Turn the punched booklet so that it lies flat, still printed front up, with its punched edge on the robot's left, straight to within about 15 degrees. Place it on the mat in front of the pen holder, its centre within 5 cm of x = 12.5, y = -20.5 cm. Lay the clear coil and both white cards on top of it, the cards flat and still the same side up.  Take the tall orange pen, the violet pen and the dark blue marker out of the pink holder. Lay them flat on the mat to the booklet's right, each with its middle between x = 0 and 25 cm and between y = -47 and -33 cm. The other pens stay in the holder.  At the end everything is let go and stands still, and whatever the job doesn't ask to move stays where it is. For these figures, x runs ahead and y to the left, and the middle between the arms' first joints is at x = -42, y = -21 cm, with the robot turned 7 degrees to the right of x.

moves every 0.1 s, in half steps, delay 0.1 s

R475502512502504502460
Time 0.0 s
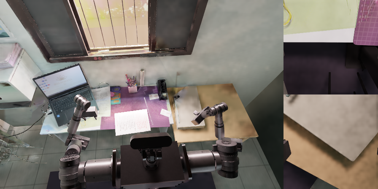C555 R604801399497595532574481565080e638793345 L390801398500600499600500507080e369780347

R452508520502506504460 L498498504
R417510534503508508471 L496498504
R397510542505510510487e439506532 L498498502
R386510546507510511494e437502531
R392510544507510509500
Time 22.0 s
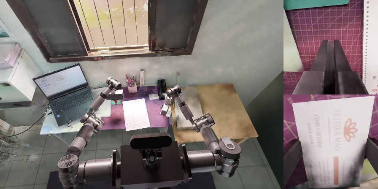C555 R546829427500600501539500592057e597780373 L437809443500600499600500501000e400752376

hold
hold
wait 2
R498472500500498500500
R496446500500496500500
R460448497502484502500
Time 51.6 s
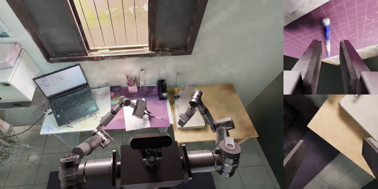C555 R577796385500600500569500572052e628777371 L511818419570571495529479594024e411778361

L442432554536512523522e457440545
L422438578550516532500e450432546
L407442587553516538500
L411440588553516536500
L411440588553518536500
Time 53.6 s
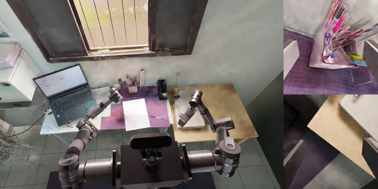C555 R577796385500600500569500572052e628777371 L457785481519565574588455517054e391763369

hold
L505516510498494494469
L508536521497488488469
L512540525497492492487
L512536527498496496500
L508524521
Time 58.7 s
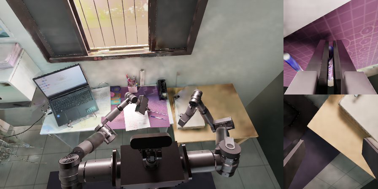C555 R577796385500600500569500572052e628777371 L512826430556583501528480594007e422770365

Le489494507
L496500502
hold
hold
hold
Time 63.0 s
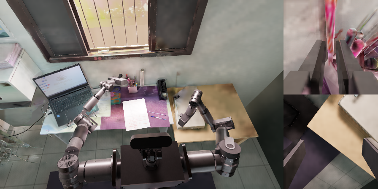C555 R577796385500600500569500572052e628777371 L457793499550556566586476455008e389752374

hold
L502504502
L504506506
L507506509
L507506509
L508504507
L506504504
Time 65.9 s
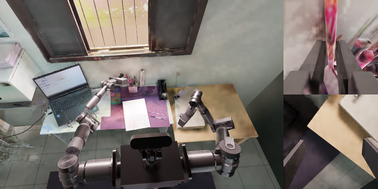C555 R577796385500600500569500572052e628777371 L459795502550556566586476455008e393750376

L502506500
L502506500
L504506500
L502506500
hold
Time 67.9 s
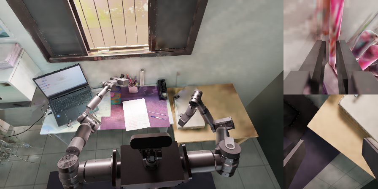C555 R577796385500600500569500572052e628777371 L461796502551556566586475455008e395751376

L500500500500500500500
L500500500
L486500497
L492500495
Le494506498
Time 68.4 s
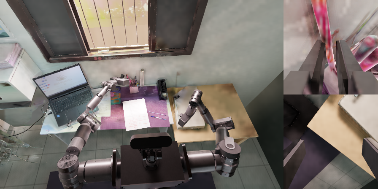C555 R577796385500600500569500572052e628777371 L461797501551556565585475455008e395751376

hold
hold
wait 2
L500500500498496498500
L500500500496494494500
L500500500495494492500
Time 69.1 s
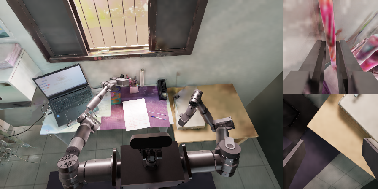C555 R577796385500600500569500572052e628777371 L460797501550556566586474456008e394751375

L500502502493492491500
L500500502495492492500
L500500500495492492500
L500500500496496496500
hold
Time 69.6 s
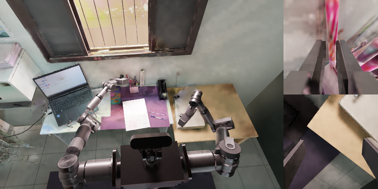C555 R577796385500600500569500572052e628777371 L460797501550556566586466463008e395752375

hold
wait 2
L502500500
L502500500
L504500500
hold
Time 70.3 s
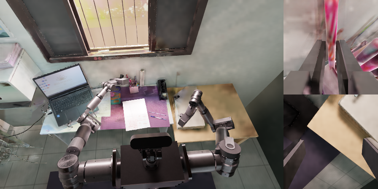C555 R577796385500600500569500572052e628777371 L460797501550556566586465463008e395752375

hold
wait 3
L502502502
L504502502
L504500502
L502502502
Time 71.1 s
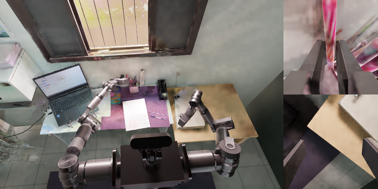C555 R577796385500600500569500572052e628777371 L461798502550556566586465464008e396752375

L502502502500500500495
L500500502500500500495
hold
hold
hold
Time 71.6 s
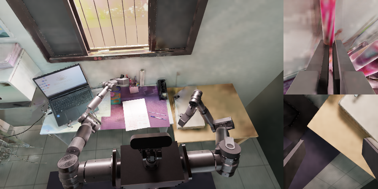C555 R577796385500600500569500572052e628777371 L461798502550556566586465464002e396752375

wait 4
L500496500508498503500
L500490498516498505500
L496486494521498508500
L494484494525496510500
L495472492525498510500
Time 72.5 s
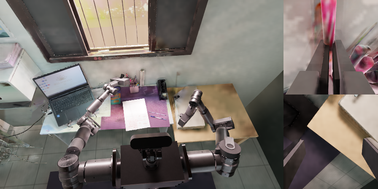C555 R577796385500600500569500572052e628777371 L461793503546549574589475461002e393757372

L497458492521498508500
L492438493518498505500
L495420492514498503500
L494450496508498503500
L498484500
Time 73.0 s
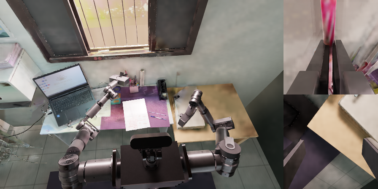C555 R577796385500600500569500572052e628777371 L460779501542538582590487459002e390765368

hold
hold
L494454500
L488406499
L486380499
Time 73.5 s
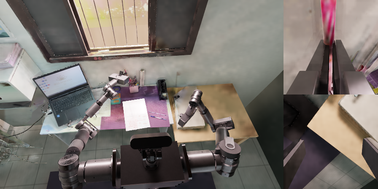C555 R577796385500600500569500572052e628777371 L459773501542538582591488460002e389763369

L484378497
L498418450487488489500
L511454405470476478500
L538502389462474473500
L555526388460472471500
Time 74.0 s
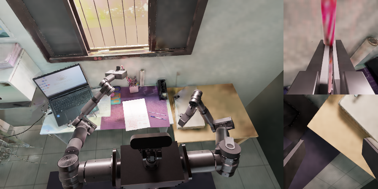C555 R577796385500600500569500572052e628777371 L457753488535547581593473475002e388757371

L577556406458470469500
L594576427456470469500
L601586435454470470500
L603586440456470471500
L603586440456470469500
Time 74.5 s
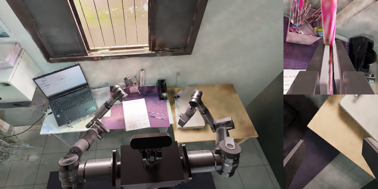C555 R577796385500600500569500572052e628777371 L476771466528569566582447520002e409765370

L601590437456468469500e571508489
L599590439456468471500e557500490
L591588443456472473500
L597588439454468470500
L597590437454468470500e552506482
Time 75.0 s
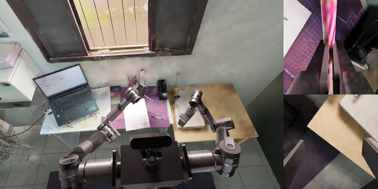C555 R577796385500600500569500572052e628777371 L500795451532584544553446565002e428768366

L589586442460472473500e525502492
L566584455464474477500
L536582475479486488500
L515580489e482512499
L502568494e469506506
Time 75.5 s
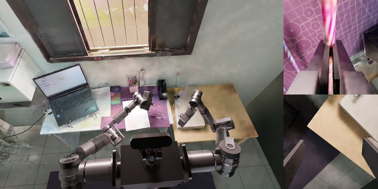C555 R577796385500600500569500572052e628777371 L519816440542587526527460588002e435770362

L490558501
L494534502
L498518498
L500506500500500500512e483494509
L500502500500500500512e483492511
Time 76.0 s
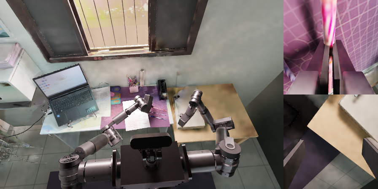C555 R577796385500600500569500572052e628777371 L519826439542587526527461588005e432771363

L494502502502500502505
hold
hold
hold
hold
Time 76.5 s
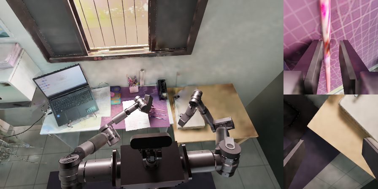C555 R577796385500600500569500572052e628777371 L518826439541587526528460588013e430770364

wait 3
L498472498
L494444498
L482426497502504500540
L469420492504508500540
L431436483512526507536e418494518
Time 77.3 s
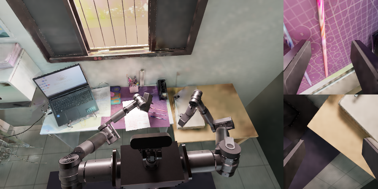C555 R577796385500600500569500572052e628777371 L516815438541587526529461587043e426768366

L395450476519542511516e387502514
L371462476523546516505
L370468472523546516500
L366468470521546514500
L366468470521546514500e391506478
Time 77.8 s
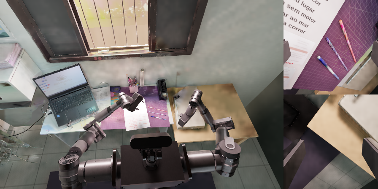C555 R577796385500600500569500572052e628777371 L489803430543587524565452560069e399768367

L368470472521544516500e402502473
L372470468519546513500
L370468470521546516500
L368468470521544516500
L372468470519542513500
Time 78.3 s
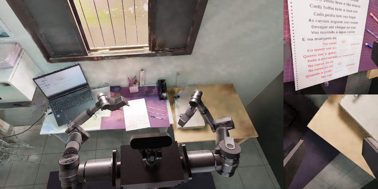C555 R577796385500600500569500572052e628777371 L457794421542588522588455513069e371765361

L376470473519540513500
L405476479515530511500e431478463
L433484487509518509500e456486473
L470492494504508504500
L490498499
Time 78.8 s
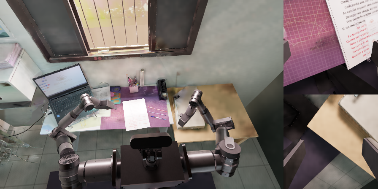C555 R577796385500600500569500572052e628777371 L434788415540589521591464481069e352758352

hold
hold
hold
hold
hold
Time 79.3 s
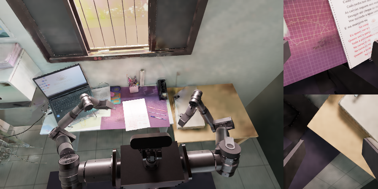C555 R577796385500600500569500572052e628777371 L433788415539589521591464481069e351758352

hold
hold
hold
hold
hold
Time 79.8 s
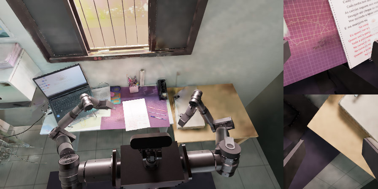C555 R577796385500600500569500572052e628777371 L433788415539589521591464481069e351758352

hold
hold
hold
hold
hold
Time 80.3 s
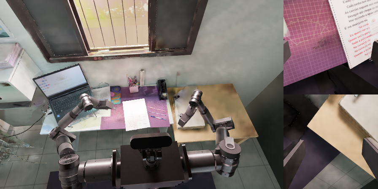C555 R577796385500600500569500572052e628777371 L433788415539589521591464481069e351758352

done
